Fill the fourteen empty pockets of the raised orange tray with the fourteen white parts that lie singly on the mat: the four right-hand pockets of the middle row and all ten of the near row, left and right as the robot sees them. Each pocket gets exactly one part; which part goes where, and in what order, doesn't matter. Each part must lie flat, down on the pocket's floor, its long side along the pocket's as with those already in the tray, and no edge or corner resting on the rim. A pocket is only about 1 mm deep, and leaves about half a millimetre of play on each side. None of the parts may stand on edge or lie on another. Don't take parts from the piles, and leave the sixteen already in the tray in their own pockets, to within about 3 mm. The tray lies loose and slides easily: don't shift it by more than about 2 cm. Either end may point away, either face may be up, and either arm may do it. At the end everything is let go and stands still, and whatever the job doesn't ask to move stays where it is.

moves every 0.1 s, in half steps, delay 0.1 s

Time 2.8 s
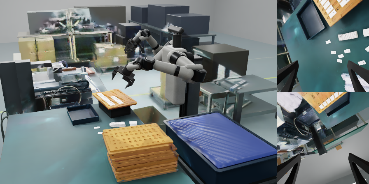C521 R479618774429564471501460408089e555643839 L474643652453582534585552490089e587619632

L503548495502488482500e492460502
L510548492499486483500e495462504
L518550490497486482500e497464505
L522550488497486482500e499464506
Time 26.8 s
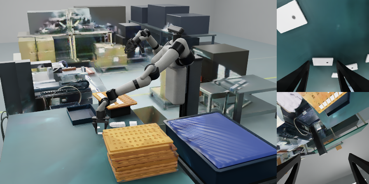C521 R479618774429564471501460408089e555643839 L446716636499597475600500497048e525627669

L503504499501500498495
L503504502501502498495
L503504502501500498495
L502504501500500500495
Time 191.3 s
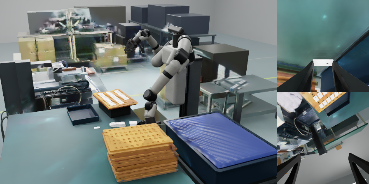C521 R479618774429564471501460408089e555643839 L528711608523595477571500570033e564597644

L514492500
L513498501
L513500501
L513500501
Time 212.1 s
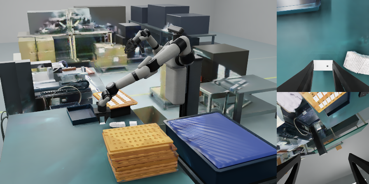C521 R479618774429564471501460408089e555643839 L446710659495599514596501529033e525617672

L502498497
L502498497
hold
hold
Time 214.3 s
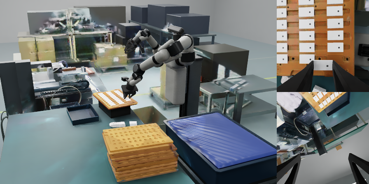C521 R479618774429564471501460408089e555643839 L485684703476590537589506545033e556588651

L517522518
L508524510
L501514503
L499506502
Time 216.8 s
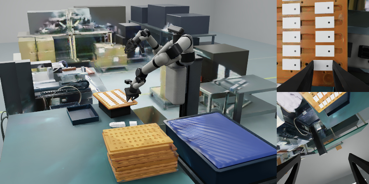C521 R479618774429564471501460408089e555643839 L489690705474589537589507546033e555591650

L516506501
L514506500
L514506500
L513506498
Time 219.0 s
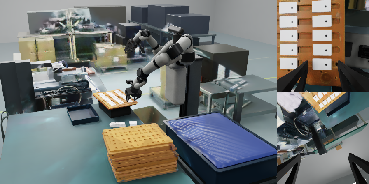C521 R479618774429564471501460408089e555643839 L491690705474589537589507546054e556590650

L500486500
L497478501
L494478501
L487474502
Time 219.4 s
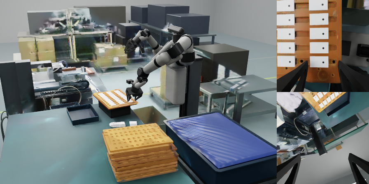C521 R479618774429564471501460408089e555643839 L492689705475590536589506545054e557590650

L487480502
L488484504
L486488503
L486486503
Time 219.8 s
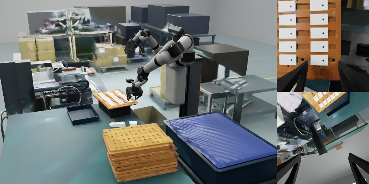C521 R479618774429564471501460408089e555643839 L492688705475590536589506546054e558589650

L486486503
L486488503
L488488504
L493494503
L494496501
L497498501
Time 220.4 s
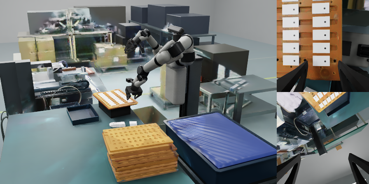C521 R479618774429564471501460408089e555643839 L491687705474590536589507546054e558588650

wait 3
L504494490
L509490482
L520480460
L530474448
L529474445
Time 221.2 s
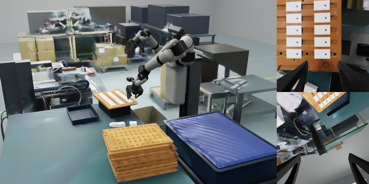C521 R479618774429564471501460408089e555643839 L494684700475589537589506546054e563585649

L522476453
L518486471
L513492482
L509498494
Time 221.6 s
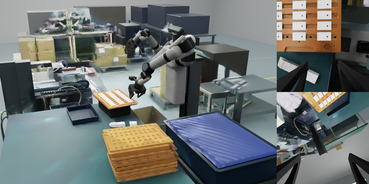C521 R479618774429564471501460408089e555643839 L497679692474590536588507547054e572581649

L506502499
L504504500
L504504500
L504504500
L504504500
L504504500
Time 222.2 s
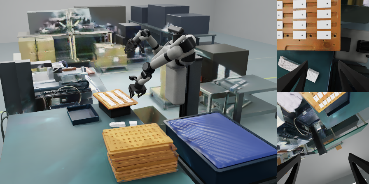C521 R479618774429564471501460408089e555643839 L498679692474590536588507546054e573581649

hold
hold
hold
hold
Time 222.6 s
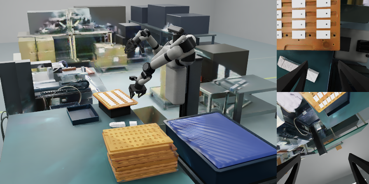C521 R479618774429564471501460408089e555643839 L498679692474590536588507546054e574581649

hold
hold
hold
hold
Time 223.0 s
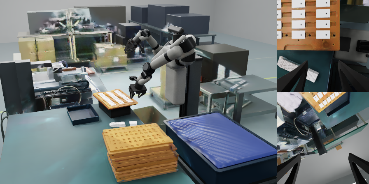C521 R479618774429564471501460408089e555643839 L498679692474590536589507546054e574581649

hold
hold
hold
hold
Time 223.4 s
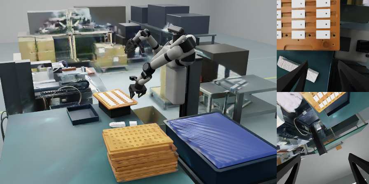C521 R479618774429564471501460408089e555643839 L498679692474590536589507546054e574581649

done
